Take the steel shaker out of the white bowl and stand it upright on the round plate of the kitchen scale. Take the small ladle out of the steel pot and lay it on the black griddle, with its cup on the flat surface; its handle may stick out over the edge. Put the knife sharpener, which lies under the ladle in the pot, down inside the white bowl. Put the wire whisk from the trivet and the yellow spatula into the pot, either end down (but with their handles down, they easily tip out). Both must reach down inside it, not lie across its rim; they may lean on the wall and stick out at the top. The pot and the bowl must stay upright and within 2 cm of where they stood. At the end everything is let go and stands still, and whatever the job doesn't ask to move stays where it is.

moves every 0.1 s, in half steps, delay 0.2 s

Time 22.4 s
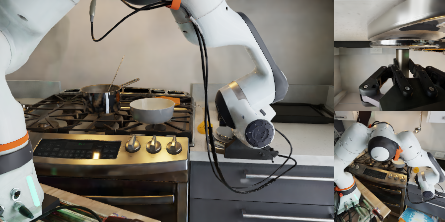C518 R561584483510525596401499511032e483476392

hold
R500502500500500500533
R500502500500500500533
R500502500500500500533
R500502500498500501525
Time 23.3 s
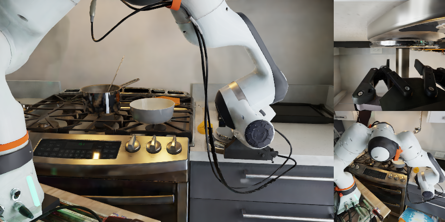C518 R561584483510525596401499511065e483476392

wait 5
R497492472
R495484442
R486470420496500500500
R473452406494500501500
R461444409489498502500
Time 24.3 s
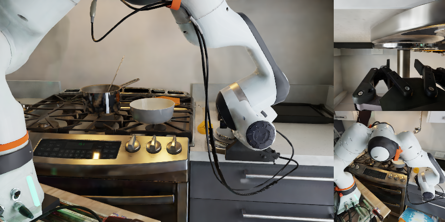C518 R562585480511526596401500512064e483476391

R441428438475496506500
R424416467462494507500
R414410494451494509500
R409408509441496508500
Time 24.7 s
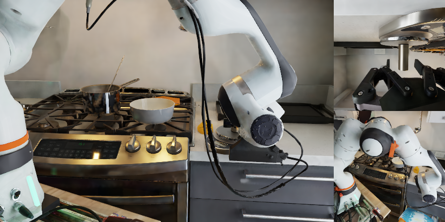C518 R562580469513531594401500513064e478468388

R406410515439498507500
R407414512439498507500
R406420511441500508500
R409424509441502508500
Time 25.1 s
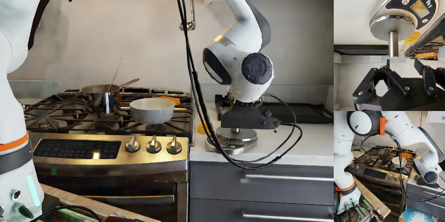C518 R554567473509555583401500511064e464452394

R406430515442506505500
R403430522442508505500
R403440526450510502500
R409450527458510500500
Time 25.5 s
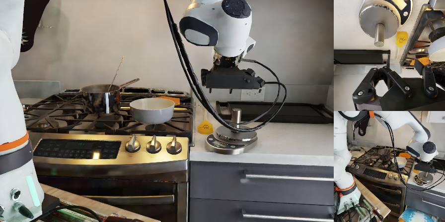C518 R543555480506576564401499511064e448442400

R416460523464510499500
R440478506476508498500
R444486508482510497500
R443492514484512496500
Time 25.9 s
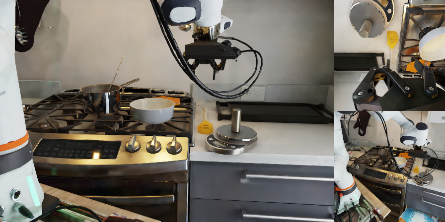C518 R530546489507588547401501514064e437438402

R434492526482514494500
R443494521487510494500
R440492528491510494500
R438494529491510494500
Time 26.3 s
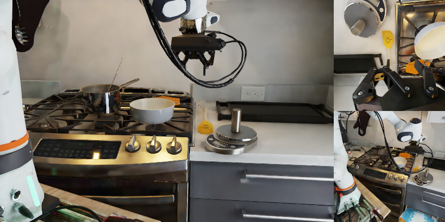C518 R523544495511591541402503520064e433437402

R433494536490512492500
R443496526493510493500
R441496529495510491500
R439496530495510491500
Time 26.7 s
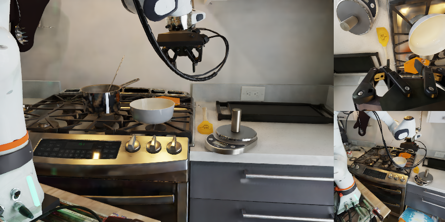C518 R515543503515592537403505525064e430436403

R431494537492512491500
R443496526494510494500
R443494530496510493500
R445492533495512491500
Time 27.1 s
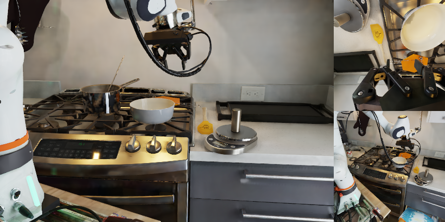C518 R506543511519592534405509530064e428436405

R439490542494512490500
R450492533495510491500
R449492538496510493500
R450494540495512491500
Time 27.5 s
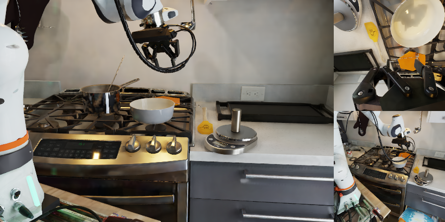C518 R497542518524592532407512535064e426436406

R443494549492514491500
R455498537491510494500
R455500542491510494500
R455500546493512493500
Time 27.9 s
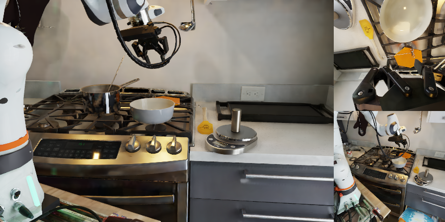C518 R488539526529591530410516541064e425436408

R449500555492514491500
R459502544493512493500
R456502548493512493500
R458500549494514490500
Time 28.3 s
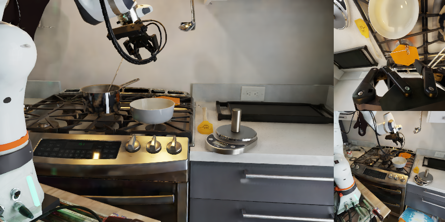C518 R480538533534590527413519546064e424437411

R451498558493516488500
R461500547494512490500
R458498549494512490500
R459498551494514487500
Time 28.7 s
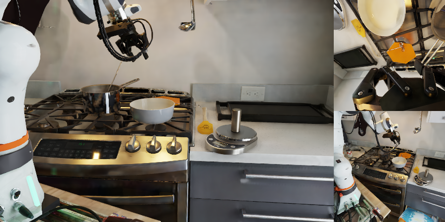C518 R471537541538589523417522551064e423439416

R452496560494516487500
R462498549495512489500
R460498553495512489500
R461496555494514487500
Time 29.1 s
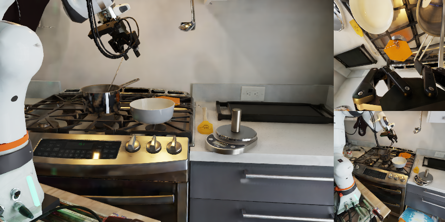C518 R463536548543588520422526556064e422442422

R453494561495516484500
R463496551497512488500
R459496556497512488500
R460494557496514486500
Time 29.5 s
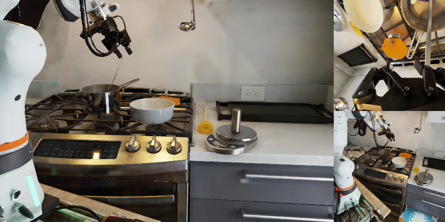C518 R454534556549586516427530561064e420446429

R458492561498516485500
R465494554497514488500
R470496551497512488500
R480496545497512488500
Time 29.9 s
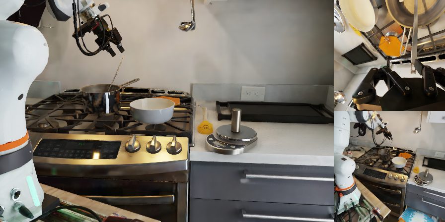C518 R446533563554583513432533565064e417452436

R487496541497512488500
R489496535498510489500
R493498530498508489500
R497496525499506491500
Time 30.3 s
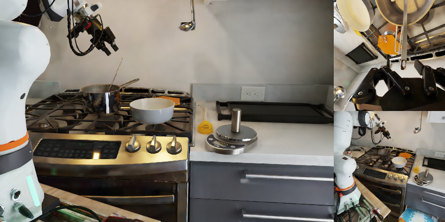C518 R439532568557581510437536568064e413459443

R501496521499506491500
R502496518498506492500
R503496517498506492500
R500496516498506492500
